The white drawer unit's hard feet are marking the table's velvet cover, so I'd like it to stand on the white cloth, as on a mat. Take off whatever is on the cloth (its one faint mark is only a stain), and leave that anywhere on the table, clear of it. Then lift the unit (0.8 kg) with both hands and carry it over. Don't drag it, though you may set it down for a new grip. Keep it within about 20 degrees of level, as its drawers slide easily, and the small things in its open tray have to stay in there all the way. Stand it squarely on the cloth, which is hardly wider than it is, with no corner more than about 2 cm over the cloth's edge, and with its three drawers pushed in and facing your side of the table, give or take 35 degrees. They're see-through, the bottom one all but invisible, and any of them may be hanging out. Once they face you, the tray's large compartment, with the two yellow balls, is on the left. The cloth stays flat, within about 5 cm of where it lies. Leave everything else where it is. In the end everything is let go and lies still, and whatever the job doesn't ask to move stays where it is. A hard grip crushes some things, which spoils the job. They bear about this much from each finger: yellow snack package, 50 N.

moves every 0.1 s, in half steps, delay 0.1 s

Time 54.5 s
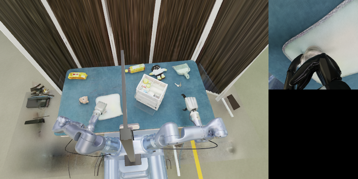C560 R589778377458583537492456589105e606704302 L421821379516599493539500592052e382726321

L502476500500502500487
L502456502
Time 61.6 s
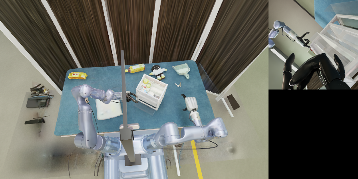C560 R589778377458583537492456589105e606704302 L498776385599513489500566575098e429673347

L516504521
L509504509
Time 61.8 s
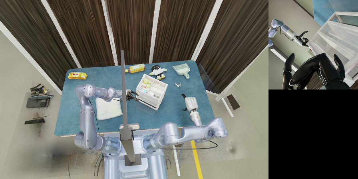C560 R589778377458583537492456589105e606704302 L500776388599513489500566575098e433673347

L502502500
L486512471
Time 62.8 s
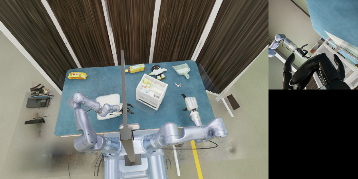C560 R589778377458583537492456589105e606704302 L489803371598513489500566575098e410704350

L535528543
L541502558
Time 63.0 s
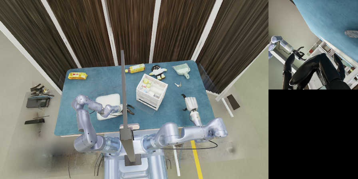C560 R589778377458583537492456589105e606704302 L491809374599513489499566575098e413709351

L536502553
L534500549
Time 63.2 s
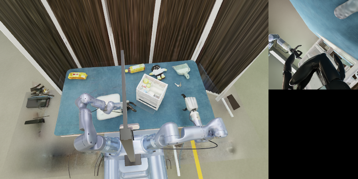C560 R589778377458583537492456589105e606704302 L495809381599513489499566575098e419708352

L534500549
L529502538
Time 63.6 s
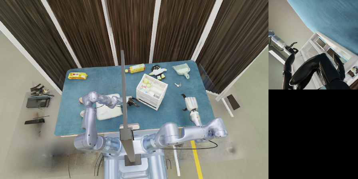C560 R589778377458583537492456589105e606704302 L501809390599513489500566575098e430706354

L504502498
L500504496
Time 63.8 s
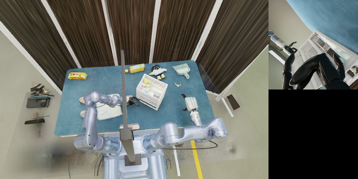C560 R589778377458583537492456589105e606704302 L502809392598513489500566575098e432706354

L500504496
L500502496
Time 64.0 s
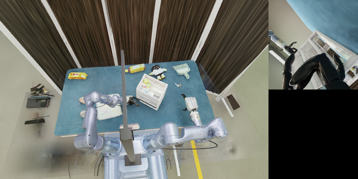C560 R589778377458583537492456589105e606704302 L502809391598513489500566575098e432706354

L500502496
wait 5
R492502499502498506500 L488486477
R482504501501496512500 L473472456
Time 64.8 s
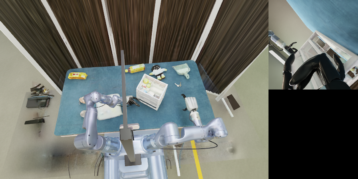C560 R589778377457582537492455589105e606704302 L502809390598513488500566575098e431706354

R472508500501494516500 L442452477514512501500
R466510499502492520500 L417436503528524502500
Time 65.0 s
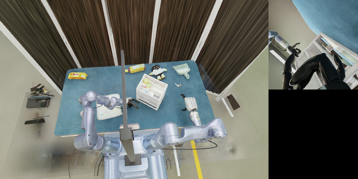C560 R586779377452580537494455589105e606706302 L499805384598513485502566575098e424704353

R458512499502490524500 L414436543538530503500
R454512498504490526500 L427440562542534503500
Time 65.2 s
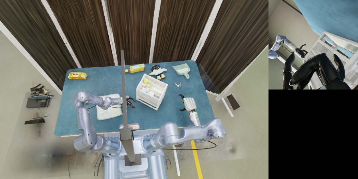C560 R583780377445575536495454588105e606709303 L490799385596516477510557582098e413701351

R452514498504490528500 L454444577542536503500
R452514498504490528500 L475448580542536503500
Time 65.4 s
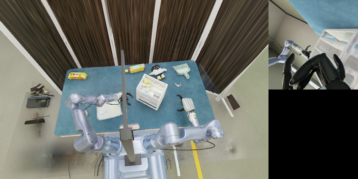C560 R578781377436568535497452588105e605713303 L484793392592522467521544587098e405701348

R454512498504490526500 L498450580542538503500
R454512498504490526500 L503454581540538503500
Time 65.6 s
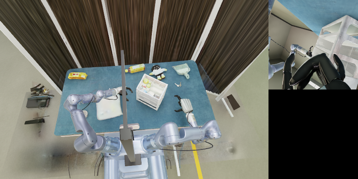C560 R573782376428561533499451587105e604718304 L483788400586529458533531589098e402703347

R460510499502490522500 L508456577538536503500
R466508499503492518500 L506458573536534501500
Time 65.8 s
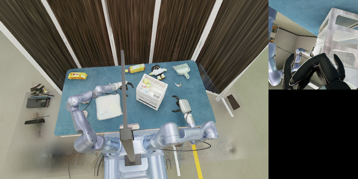C560 R569784376421553531501450587105e603723304 L483783409578538451546518587098e403708347

R476506500503494514500 L506468555526526500500
R482506501501496510500 L507478537516518499500
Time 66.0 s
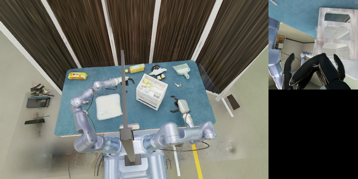C560 R566784376417548530502449586105e601726305 L483779416572545448555508583098e406712347

R490502501 L509490517508510501500
R496500500 L505496506
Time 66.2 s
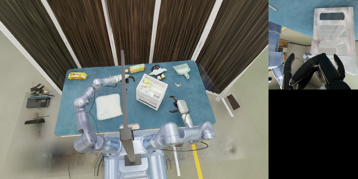C560 R565785376416545529502449586105e601728305 L484777419569548446560504580098e409715348

L500500500
hold
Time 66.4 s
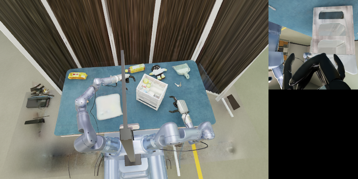C560 R565785376416545529502449586105e601728305 L485777419569548446561503579098e410715349

hold
L498500502
L498498502
hold
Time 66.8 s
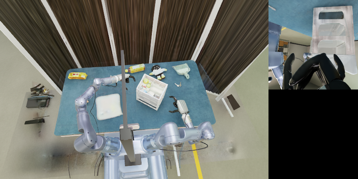C560 R564785376416545529502449586105e601728305 L485777419569548446561503580098e410715349

hold
hold
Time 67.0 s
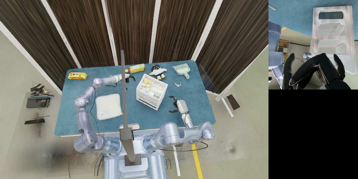C560 R564785376416545529502449586105e601728305 L485777419569548446560503580098e410715349

hold
R487500509 L513500493
R470498518 L527500484
R460498525 L538500479
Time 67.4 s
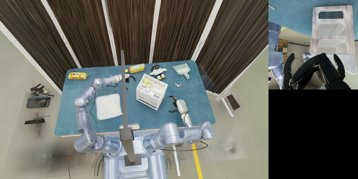C560 R563785377416545529502449586105e600728306 L486777418569548446560503580098e410714349

R458498527 L540500479
R466498521 L534498483
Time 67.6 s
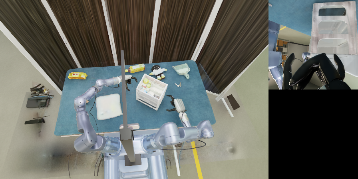C560 R558785380416546529502449586105e600729307 L490777416569548446560504580098e409713349

R475498516 L527498484
R477498512 L532498479
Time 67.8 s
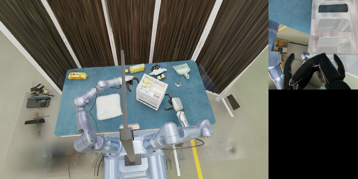C560 R555785382416545529502449586105e600729309 L493777414569548446560504580098e409713349

R473498510 L545498468
R473496508 L545496468
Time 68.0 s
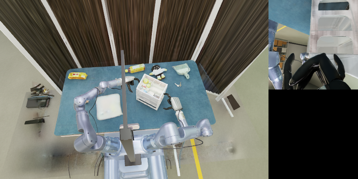C560 R553784383416546530503449586105e599729309 L495777413570549448559503581098e409711349

R470494504 L550496458498506498500
R474478500500494502500 L546478458494510496500
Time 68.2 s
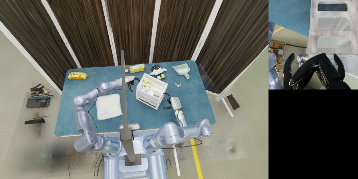C560 R553784384417546532504449586105e599729310 L496777414571551451556502583098e409710349

R476460498500492502500 L542460457492512495500
R478444498502492502500 L542444457493514493500
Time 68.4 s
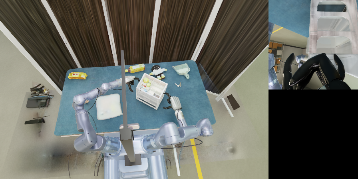C560 R553783384417547531505450587105e600727310 L496776414571552452555502584098e409708350

R480438498504494502500 L541438459495514494500
R478458498504494502500 L542460457493514493500
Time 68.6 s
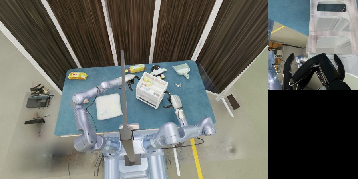C560 R553778384417547531504451587105e602723310 L496771414571552452555502584098e409703350

R480480498504494502500 L540482457492514495500
R480490498502494502500 L538492455490512495500
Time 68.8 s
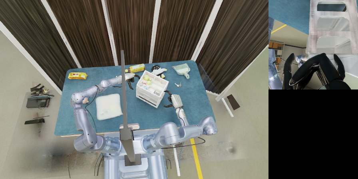C560 R553775384417547531504450587105e602720310 L496768415571552452555501583098e409701350

R480490496502494502500 L538492457492512495500
R480490496502494502500 L538492457493512493500
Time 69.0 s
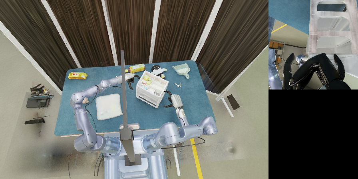C560 R553775384417547531504450587105e602720310 L496768414571552452555502583099e409701350

R480490496504494502500 L540492457493512493500
R480490498504494502500 L539492459493512493500
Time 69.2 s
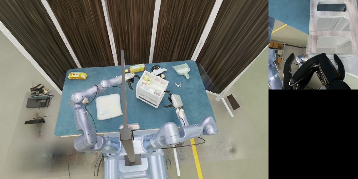C560 R553775384417547531504450587105e603720310 L496768414571552452555502583099e409700350

R478490498502492502500 L537492459492512495500
R478490496502492504500 L537492459492512495500
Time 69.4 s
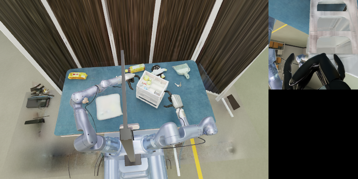C560 R554776384417547531504450587105e603720310 L496768414571552452555502583099e409700350

R478490496504494502500 L537492459493512493500
R478490496504494502500 L537492459493512493500
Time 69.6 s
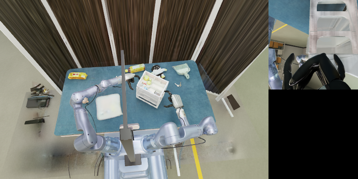C560 R554776384417547531505451587105e603720310 L496768414571552452555502583099e409700350

R476490496502492502500 L537492459493512493500
R476490496502492502500 L537494459492512495500
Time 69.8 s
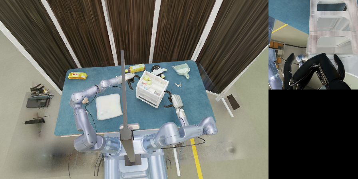C560 R554776384417547531505450587105e602720310 L496768414571552452556502583099e409701350

R476490496504494502500 L537494461492512495500
R476488498504494504500 L537494461492512495500
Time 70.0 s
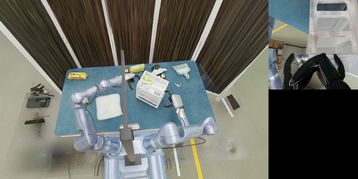C560 R554776384417547531504450587105e603720310 L496768414571552452556502583099e409701350

R476488498504492504500 L537492461493512493500
R478488498504492502500 L537492459493512493500
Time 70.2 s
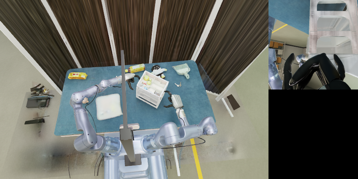C560 R554776384417547531505450587105e602720310 L496768414571552451556502583099e409701350

R476488498504492502500 L537494461492510495500
R474488498502492502500 L535494461492510495500
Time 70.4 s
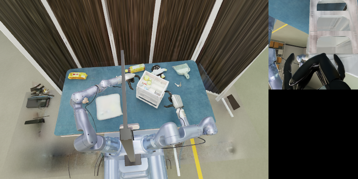C560 R554776384417546531505450587105e602720310 L496768414571551451556502583099e409701350

R456486496502488502500 L510494449493506493500
R436486495504482502500 L485492439493502491500
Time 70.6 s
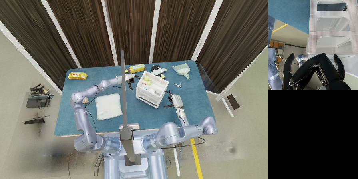C560 R553776384417547531504451587105e602720310 L496768413571551452555502583099e408700349

R412488493504476502500 L458492428491496489500
R398488492504472502500 L442488427493492489500
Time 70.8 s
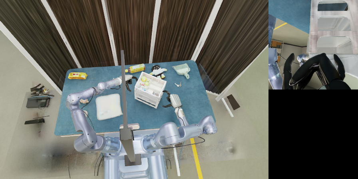C560 R549776384416547528501450587105e602720312 L489769410573550454552502585099e401700346

R386488491502468504500 L430488424493488489500
R380488490502468504500 L428486424493488487500
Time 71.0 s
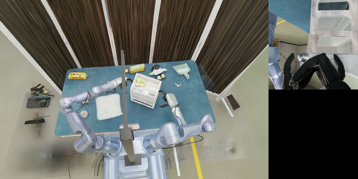C560 R541776384414547521494450587105e601721315 L479769405578548459546502589099e392699340

R378488490502466504500 L426486424493488487500
R378486492502466504500 L428486426495486488500
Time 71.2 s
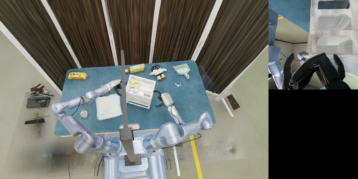C560 R532776384413547514487451586105e599722319 L468769400582546465538503592099e383700331

R378486492504466502500 L430486428497488488500
R376486490504468502500 L431486430497488486500
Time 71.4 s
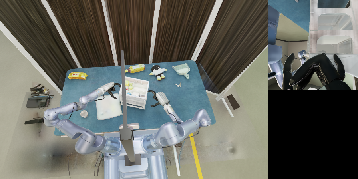C560 R522776385412547505479451585105e597723324 L457768395586544472530502595099e376701320

R378488492502468504500 L435486431495488486500
R380488494502468504500 L438488429495488486500
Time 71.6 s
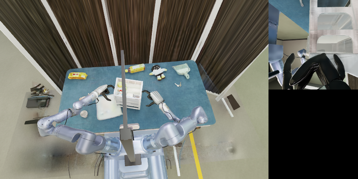C560 R511776385412547497471451582105e593724329 L446768391589541480521502598099e371703307

R380486494504470502500 L440486429497490486500
R380486492502470502500 L443486431499490486500
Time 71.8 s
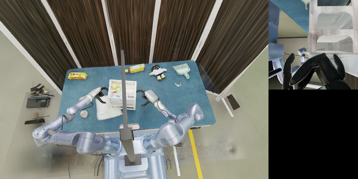C560 R500775385412546489464451579105e589725334 L435768385591539487513502599099e369705295

R380488492502470504500 L445486437499490486500
R380488492502470504500 L447486439499488484500
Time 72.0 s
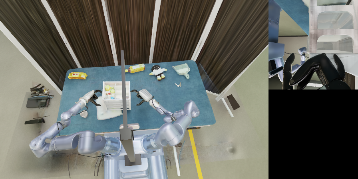C560 R490775386413546481457451576105e583726339 L425768380593537495505501600099e369707282

R378488490502470502500 L450486444501488484500
R380486490502470502500 L454486448501490484500
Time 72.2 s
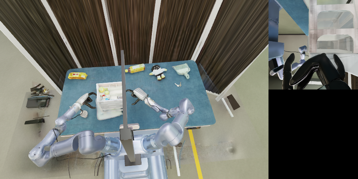C560 R479775387415546474451451572105e577727344 L415768375594535502497501600099e371708272

R413508487502478502500 L483504464501498486500
R441528483504484502500 L510524477501504488500e522556476
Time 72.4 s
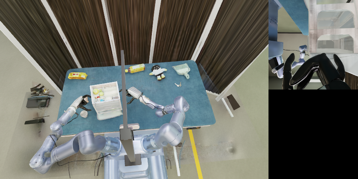C560 R470776388417546468446451568105e570728348 L406769371594533509490501599099e374711264

R466532479502490502500 L531524486503508488500e517554489
R476524474502492502500 L539518491503510492500
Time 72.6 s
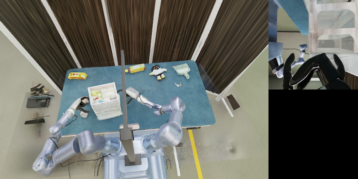C560 R467780389418546466445451567105e566731349 L404773370594533511488501599099e376715262

R482518474502492504500 L543510493501510488500
R484520475502492502500 L543508495503512490500
